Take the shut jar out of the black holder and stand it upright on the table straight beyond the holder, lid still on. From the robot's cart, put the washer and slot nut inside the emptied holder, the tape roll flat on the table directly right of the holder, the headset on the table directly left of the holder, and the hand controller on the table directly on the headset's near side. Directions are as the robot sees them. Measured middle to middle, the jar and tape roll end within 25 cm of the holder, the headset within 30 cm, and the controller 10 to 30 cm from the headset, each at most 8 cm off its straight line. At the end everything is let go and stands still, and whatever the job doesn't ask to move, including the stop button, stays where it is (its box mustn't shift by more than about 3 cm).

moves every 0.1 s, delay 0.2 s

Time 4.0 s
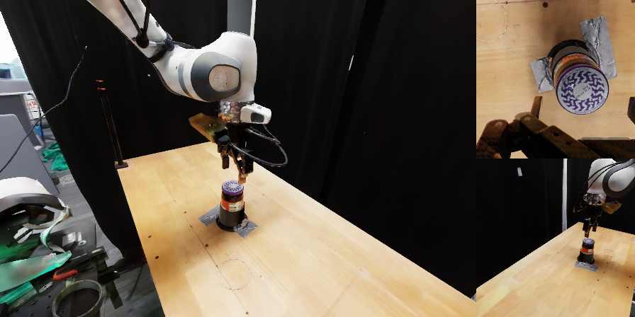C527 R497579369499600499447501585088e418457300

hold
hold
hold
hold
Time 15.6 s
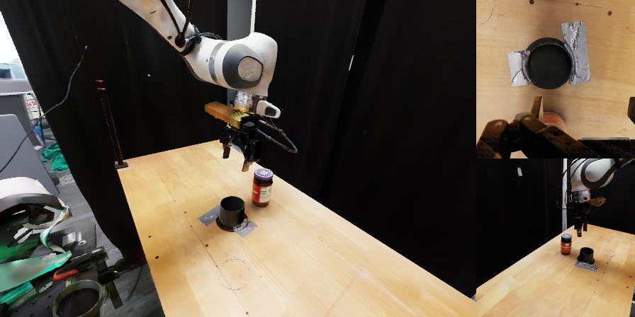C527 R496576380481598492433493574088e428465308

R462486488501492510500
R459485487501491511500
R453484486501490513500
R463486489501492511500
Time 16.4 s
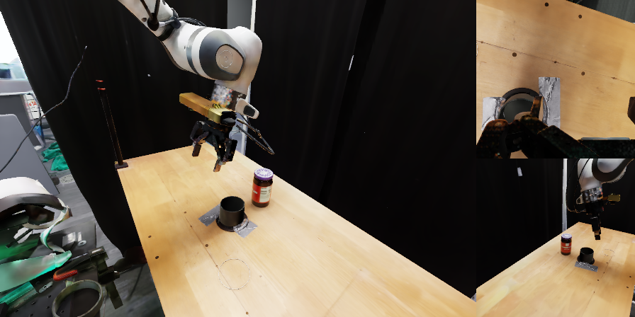C527 R473571371466593484424483562088e419458302

R464484490502492510500
R461483489502492511500
R456482487501491513500
R465484492502493510500
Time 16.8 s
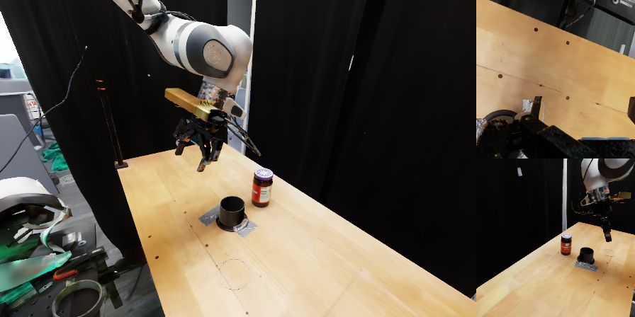C527 R463569367461590481421478558088e415456300

R464484492502492510500
R461483491502492511500
R455481488502491512500
R465483493502493510500
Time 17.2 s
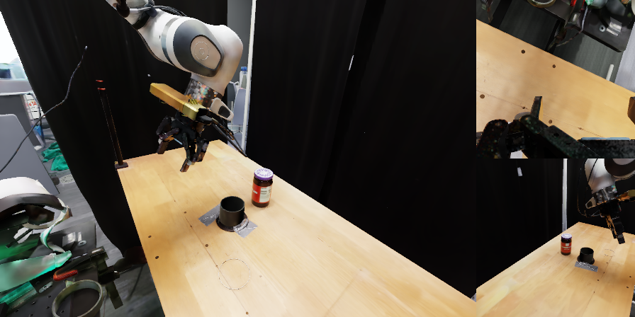C527 R453566362455586476419472552088e411454298

R464483492502492510500
R461482492502492511500
R455481490502491512500
R464483495502493510500
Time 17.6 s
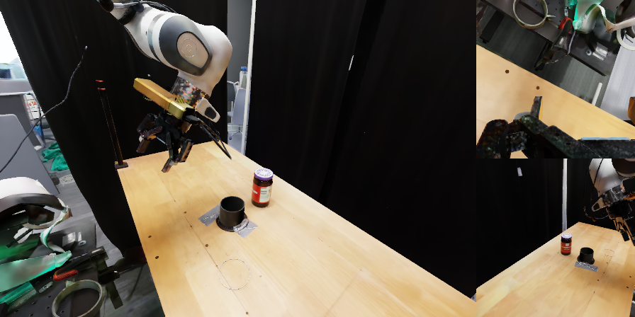C527 R442564358450582472418466547088e407452296

R463482494502492510500
R461481493502492511500
R455480491502491512500
R465483495502493510500
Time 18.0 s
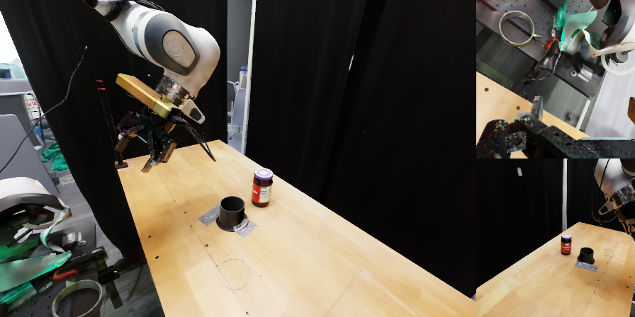C527 R432561353446577466418460541088e403450294

R463482494502492510500
R461481493502492511500
R456479491502491512500
R465482495503493510500
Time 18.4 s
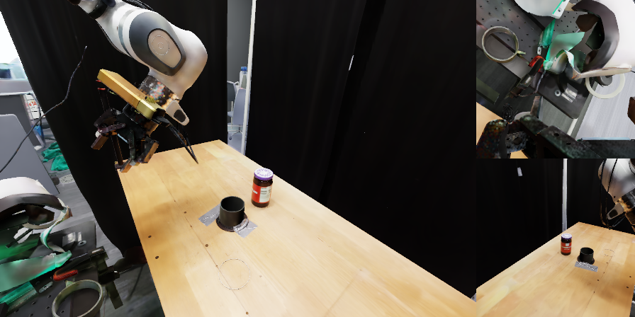C527 R421559349442571461419454536088e399449292

R464484494503493509500
R461486492503494509500
R458487490503494510500
R464488492503495508500
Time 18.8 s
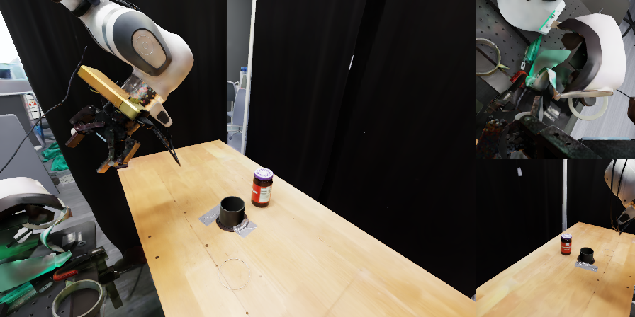C527 R409556344440566455420447530088e395448290

R469491493503496507500
R473493495503497505500
R476494496504498505500
R478495498504498504500
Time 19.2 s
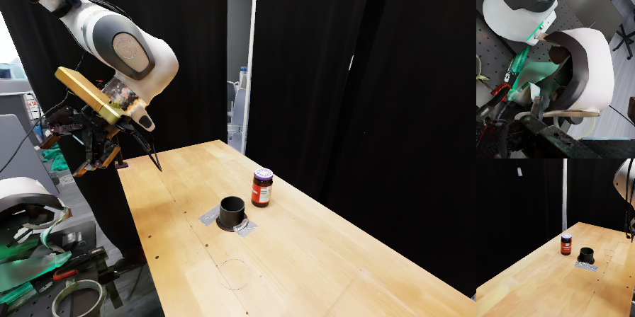C527 R401556339439563452422444528088e391448287

R482495501504499504500
R484495504504499503500
R487495506505499503500
R488495507505499503500
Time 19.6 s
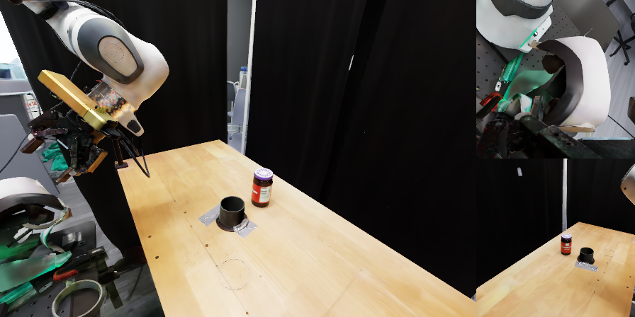C527 R396557335438561451422443527088e388447285

R488495508505500503500
R488496508505500502500
R490496510505500502500
R493495512505499502500
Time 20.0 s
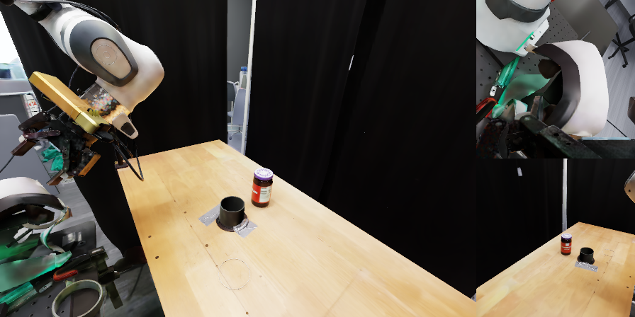C527 R393558333437560450423442527088e386447284

R495495514506500501500
R497495515506500501500
R497495515506500502500
R497495515505500502500
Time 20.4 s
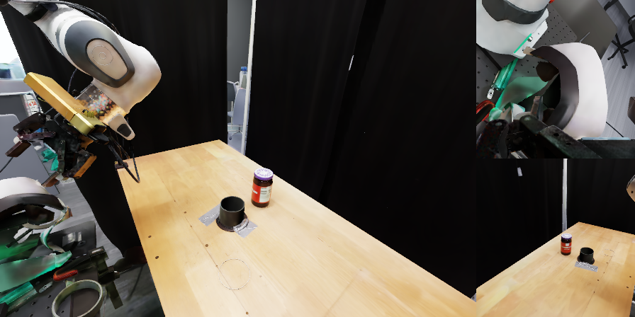C527 R392558332437560450423442527088e385447283

R498495513504500501500
R499496510503499501500
R501496507
R501498504
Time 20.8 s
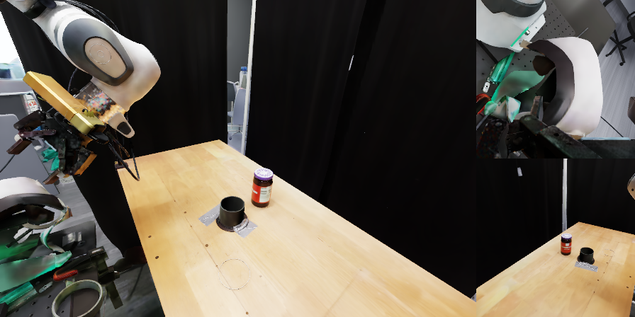C527 R391557335437561452424440525088e385447283

hold
hold
hold
hold
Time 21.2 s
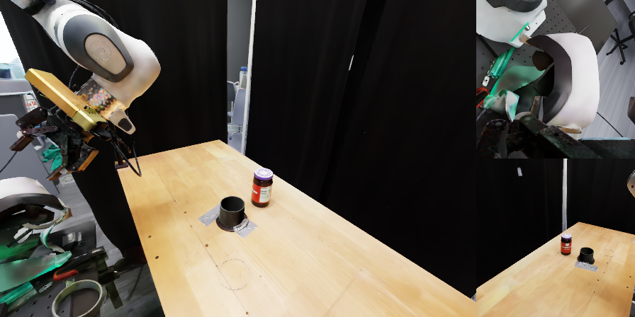C527 R391556336437562453424440523088e385447283

R490509492
R480518485
R479520483
R474526479
R472528476
R477524479
R475526476501500497500
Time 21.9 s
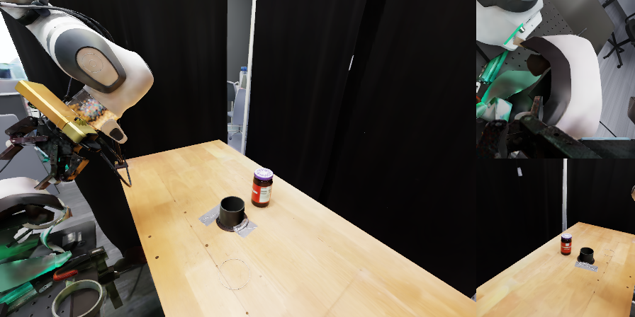C527 R384562332436559451425438524088e384447283

R474527475502501497500
R477523478502501497500
R485516483502500497460
R494509489502500497460
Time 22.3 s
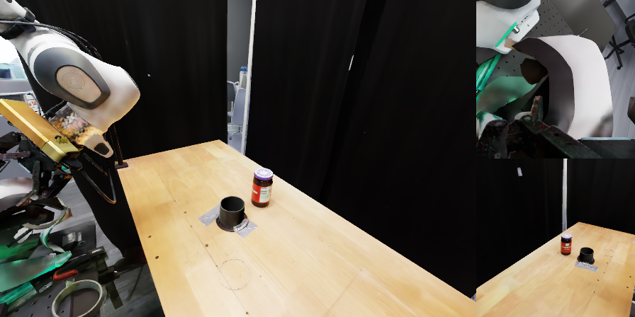C527 R377568328436559451425438524088e382447282

R499504494502501497460
R500502496502501498460
R500502496501501498460
R500502496501501498460
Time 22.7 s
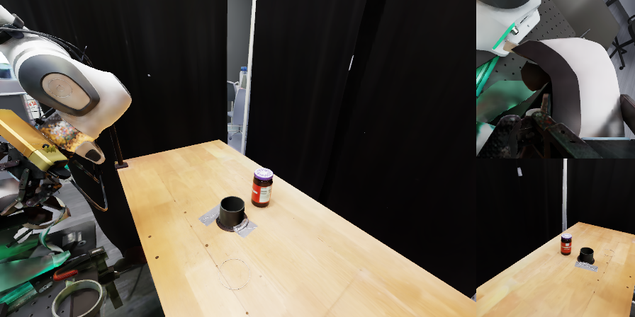C527 R374571325436560451424439524073e380447280

R500502496501501498460
R500502496
R500503496
R500503497
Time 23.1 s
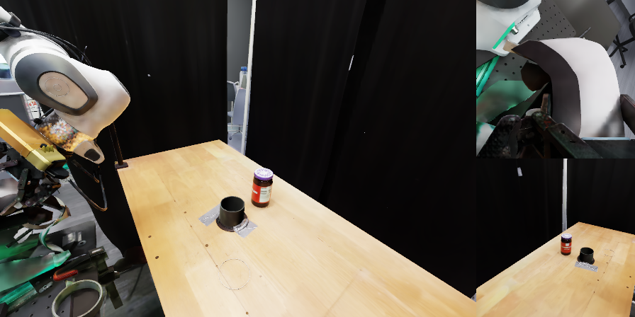C527 R374571325437561452424440524073e379447279

R500503497
R503491499
R506479501
R514462500
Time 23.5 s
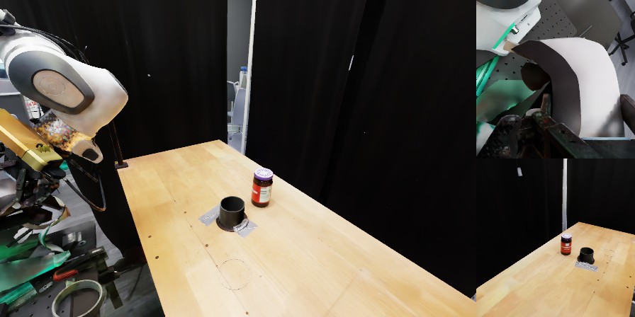C527 R374571325437562453424440524073e378447277

R522445501
R520448500
R516458501
R510471500497499501490
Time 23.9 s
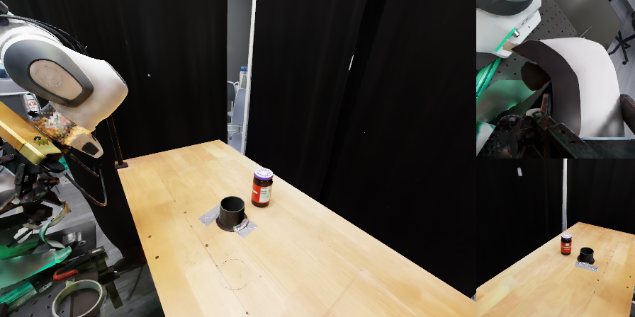C527 R377564325437563454423440523073e375448274

R507478499496498502490
R506481499496499503490
R505483500496499503490
R503487501497500503490
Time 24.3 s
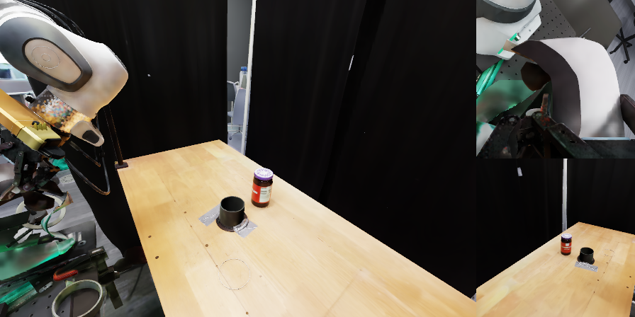C527 R379561325438564454422441522073e373448271

R501492500497500502490
R499497500
hold
R498501500
